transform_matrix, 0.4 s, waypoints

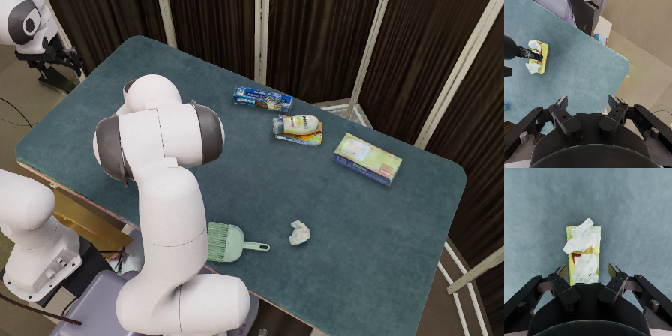R 398 153 50, 0 0 -100, 18 -98 0, 85. L 386 443 282, 0 1 -100, -48 88 1, 84. Camera -131 -466 1179, 47 25 -84, 48 -88 1
right matrix: 0.984 0.181 0.005 0.398 0.181 -0.984 -0.002 0.153 0.004 0.003 -1.000 0.050; gripper: 0.085
left matrix: -0.875 -0.483 0.000 0.386 -0.483 0.875 0.006 0.443 -0.003 0.006 -1.000 0.282; gripper: 0.084

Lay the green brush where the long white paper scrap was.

right matrix: 0.996 0.090 -0.002 0.390 0.090 -0.996 -0.002 0.124 -0.002 0.002 -1.000 0.096; gripper: 0.055
left gripper: 0.085
